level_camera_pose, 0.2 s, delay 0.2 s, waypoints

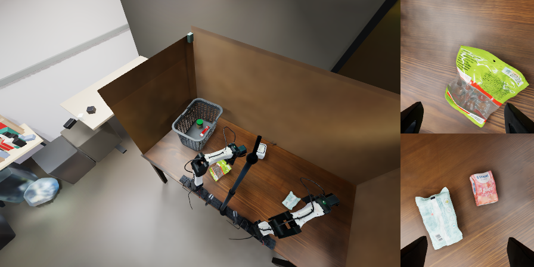R 716 1081 176, 39 91 15, 35 0 -94, 75. L 194 1096 514, -12 95 30, 85 25 -46, 71. Camera 1274, 0 82 57, 100 0 0
R679770294539591515535500406075 L548774378488595530585525454071

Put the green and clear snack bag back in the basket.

R679770294539591515536500407075 L557790364484594529583529452071
